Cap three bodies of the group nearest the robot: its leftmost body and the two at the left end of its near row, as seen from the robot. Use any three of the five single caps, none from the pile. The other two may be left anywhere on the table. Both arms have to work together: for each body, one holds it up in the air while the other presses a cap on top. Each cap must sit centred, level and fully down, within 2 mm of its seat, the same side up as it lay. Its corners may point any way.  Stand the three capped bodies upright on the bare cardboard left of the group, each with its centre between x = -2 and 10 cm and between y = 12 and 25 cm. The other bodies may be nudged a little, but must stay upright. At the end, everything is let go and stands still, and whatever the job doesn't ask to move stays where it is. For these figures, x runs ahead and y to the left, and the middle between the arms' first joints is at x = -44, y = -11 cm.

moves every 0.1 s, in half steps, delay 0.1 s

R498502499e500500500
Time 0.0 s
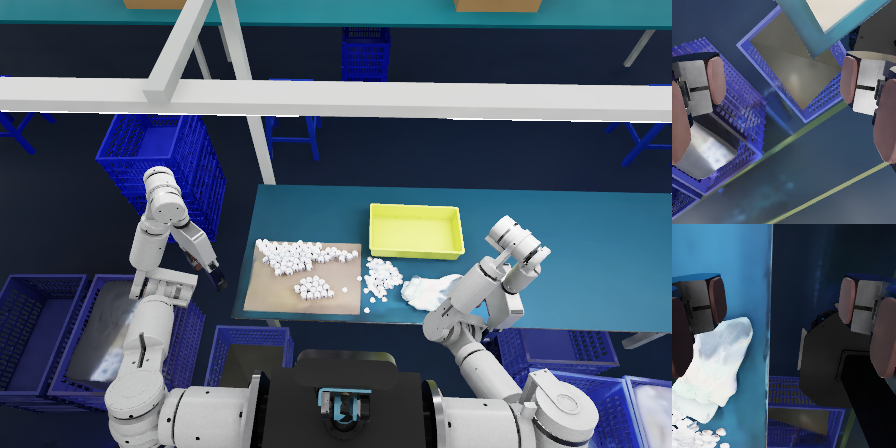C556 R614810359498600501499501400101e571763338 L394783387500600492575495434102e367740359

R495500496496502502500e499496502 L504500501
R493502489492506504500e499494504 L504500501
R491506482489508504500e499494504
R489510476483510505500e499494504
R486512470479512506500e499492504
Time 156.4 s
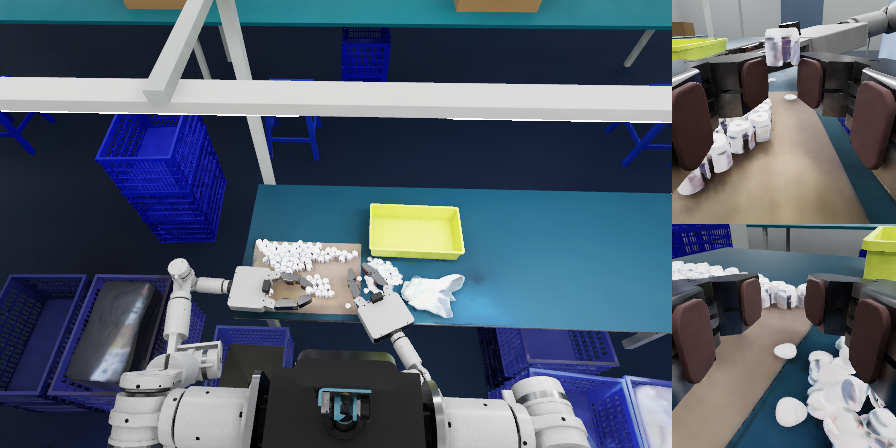C556 R517822412460518590592503540046e574792232 L475814386600500493493504400026e380794318

hold
hold
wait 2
R500500497497498497471
R499502494494496498471
R499498492491492495500
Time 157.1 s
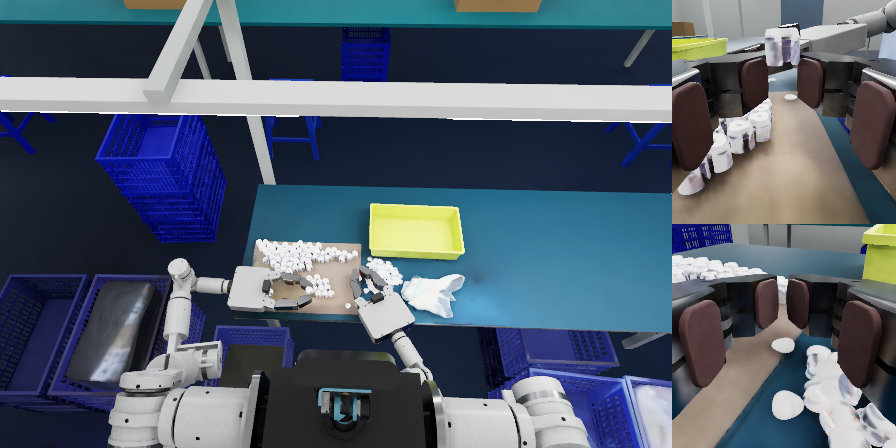C556 R517822412459519589591504541017e574792233 L475814386600500493493504400026e380794318

R498500490486488491500
R499496492486488491500
R499494492488488493500e506514528
R499496492489490494500e506514531
R501500493489492494500
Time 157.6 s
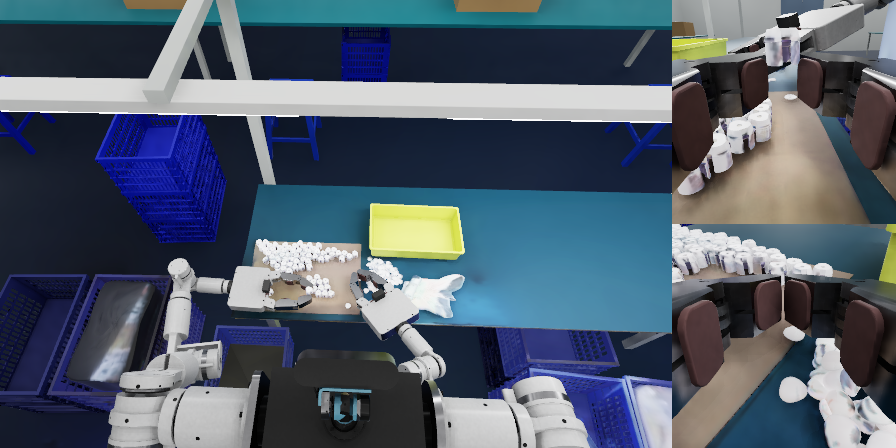C556 R516823409452533581587504550015e576795237 L475814386600500493493504400026e380794318

R501510498494494495500
R502514501
R500516500
R500514500
R500510500
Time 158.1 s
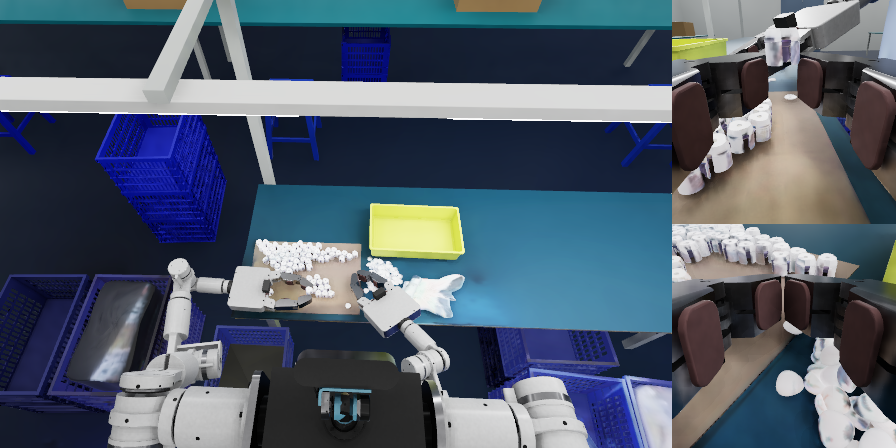C556 R516825409450537578585503553015e578797241 L475814386600500493493504400026e380794318

R501508498
R500506500
hold
hold
hold
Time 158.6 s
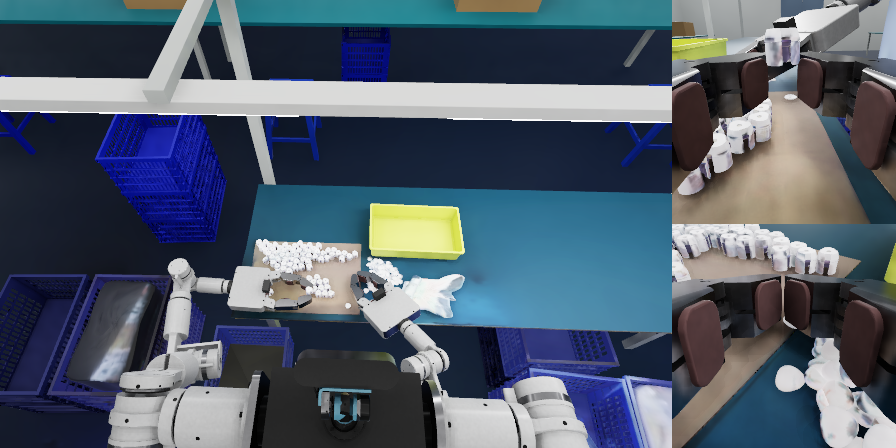C556 R516826409450537578585503553015e579797241 L475814386600500493493504400026e380794318

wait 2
R498500496
R495500493
R490502490
R487502487
R487500487
R489500488
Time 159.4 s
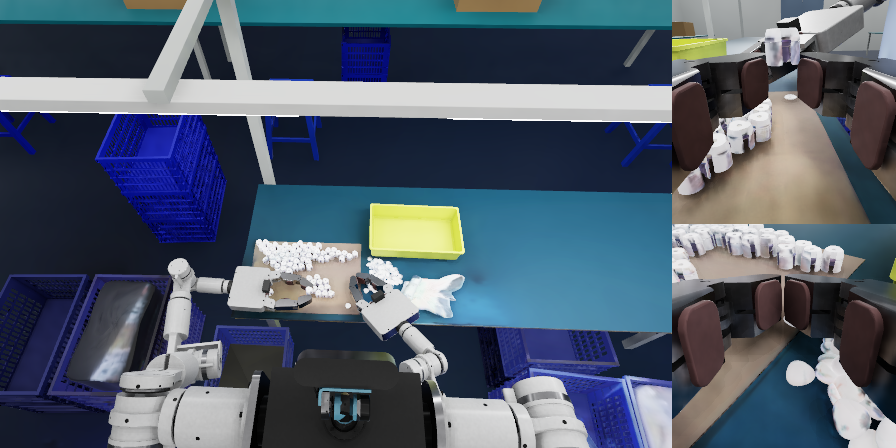C556 R515827406450537578585503553015e578796239 L475814386600500493493504400026e380794318

R494500492
hold
hold
hold
R495500496
R492500494
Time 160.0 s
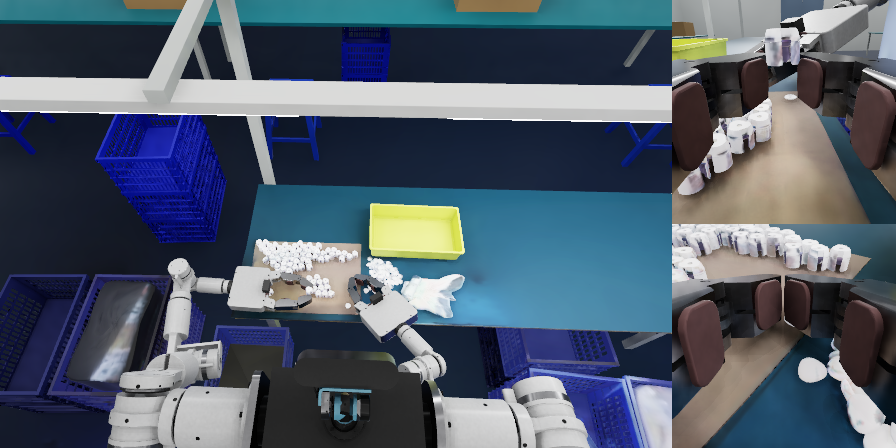C556 R514827405450537578585503553015e577795237 L475814386600500493493504400026e380794318

R489500488
R484500485
R483502483
R483502483
R487502487
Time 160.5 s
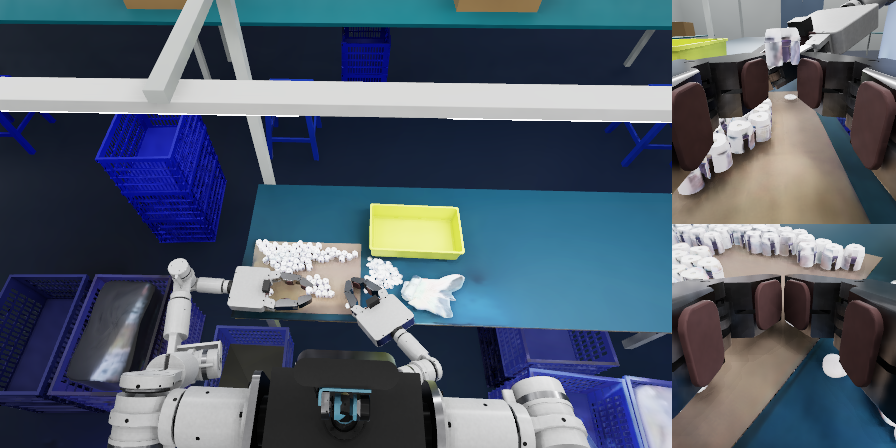C556 R510827402450537578585503553015e574792234 L475814386600500493493504400026e380794318

R490500490
R495500493
hold
hold
hold
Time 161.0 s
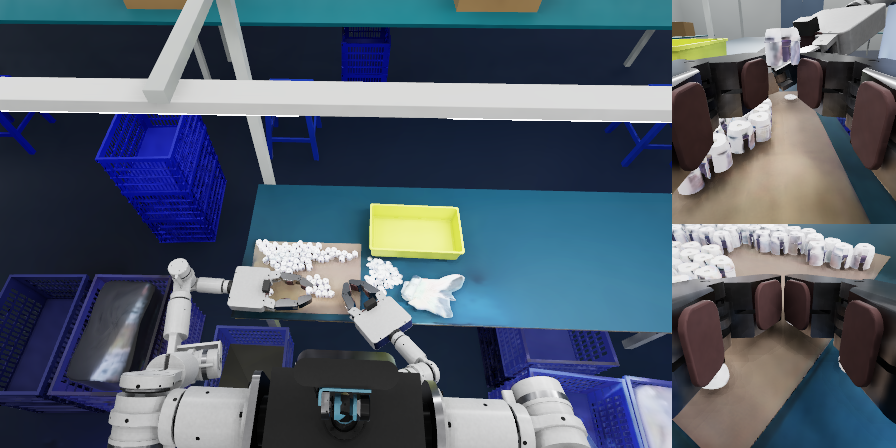C556 R508827400450537578585503553015e573791232 L475814386600500493493504400026e380794318

R497500497
R495500493
R489500488
R485500483
R485500483
R485502483
